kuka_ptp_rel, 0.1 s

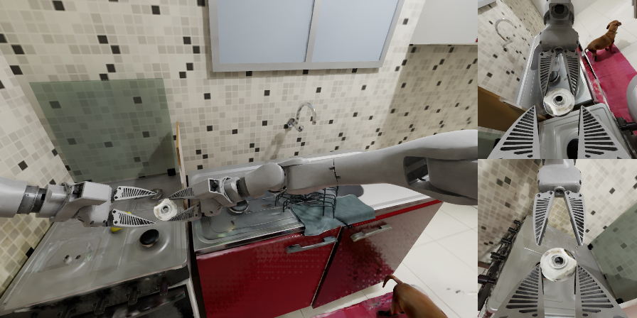R joints 35 -31 -113 -94 40 11 13, 499 237 172, 10 90 -43, 82 17 54, 60. L joints 90 64 -41 -113 -18 -6 -59, 474 294 197, 52 -61 -60, -82 -17 -54, 77. Base. Camera 48 25 616, 87 1 -50, 1 -100 0

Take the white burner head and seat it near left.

R: GRIP(48.0)
L: PTP_REL {A1 -0.71, A2 1.96, A3 2.29, A4 0.66, A5 -0.47, A6 0.00, A7 2.02}
L: GRIP(77.6)
